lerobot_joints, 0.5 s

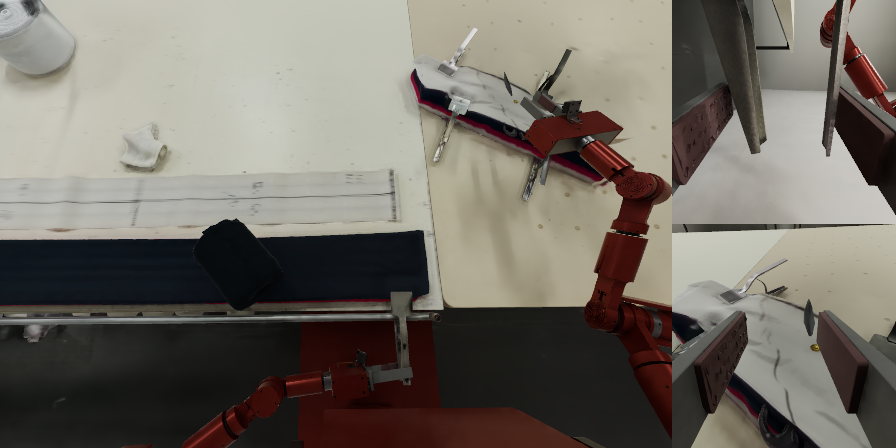R joints 145 -76 -86 -59 36 50 -26, 743 -361 144, 92 22 -32, 22 -97 -5, 41. L joints 103 75 -37 -108 -86 29 -2, 105 -20 -4, 13 -99 -5, 0 -5 100, 57. Camera 234 136 716, 30 0 -95, 1 -100 0
{"right_j1.pos": 144.9, "right_j2.pos": -75.6, "right_j3.pos": -86.2, "right_j4.pos": -59.2, "right_j5.pos": 36.1, "right_j6.pos": 49.8, "right_j7.pos": -26.1, "right_grip.pos": 44, "left_j1.pos": 102.6, "left_j2.pos": 75.0, "left_j3.pos": -37.0, "left_j4.pos": -107.7, "left_j5.pos": -85.7, "left_j6.pos": 29.1, "left_j7.pos": -1.5, "left_grip.pos": 61}

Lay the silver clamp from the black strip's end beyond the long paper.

{"right_j1.pos": 144.9, "right_j2.pos": -75.6, "right_j3.pos": -86.2, "right_j4.pos": -59.2, "right_j5.pos": 36.1, "right_j6.pos": 49.8, "right_j7.pos": -26.1, "right_grip.pos": 44, "left_j1.pos": 107.5, "left_j2.pos": 74.6, "left_j3.pos": -36.8, "left_j4.pos": -108.5, "left_j5.pos": -85.7, "left_j6.pos": 29.8, "left_j7.pos": 2.9, "left_grip.pos": 19}
